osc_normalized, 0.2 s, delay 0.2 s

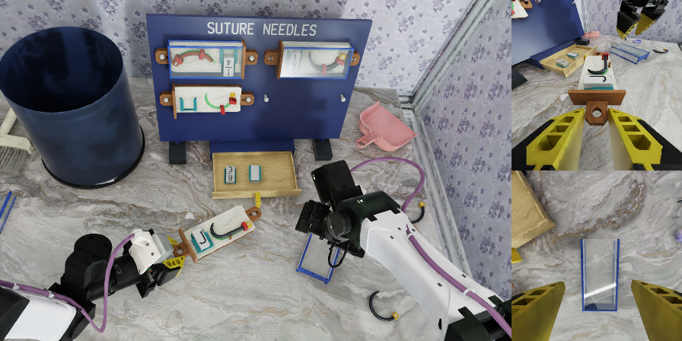R 307 -246 81, 29 -13 -95, -41 -91 0, 85. L 273 66 55, 46 -81 -36, -87 -49 0, 28. Camera -1 2 841, 51 -11 -85, -4 -99 11

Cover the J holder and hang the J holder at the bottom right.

[-0.018, -0.001, -0.125, 0.002, -0.005, -0.014, -0.82, 0.000, 0.000, 0.000, 0.000, 0.000, 0.000, 0.70]
